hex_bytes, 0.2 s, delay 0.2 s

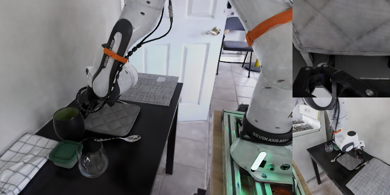R -271 510 711, -43 90 11, -25 0 -97, 89. Camera 511, -1 52 85, 100 2 0

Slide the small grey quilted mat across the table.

8028047FF80D7F87FB000
